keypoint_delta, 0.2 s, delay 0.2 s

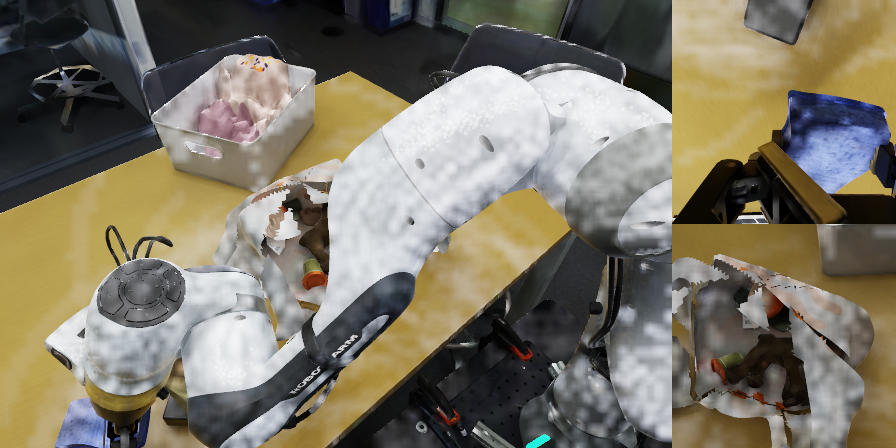R -300 631 229, -38 92 0, 29 12 -95, 64. Camera 746, 0 71 70, 100 0 0

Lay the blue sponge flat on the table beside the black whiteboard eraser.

R486583490503502461483494536
